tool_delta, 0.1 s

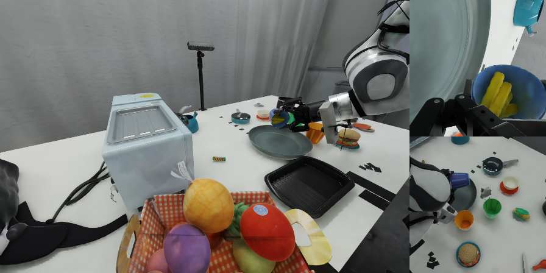R 304 251 552, -73 45 52, -47 -88 9, 72. Camera 361, -1 51 86, 100 2 0

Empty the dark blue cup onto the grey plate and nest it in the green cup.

R500500503499499453461
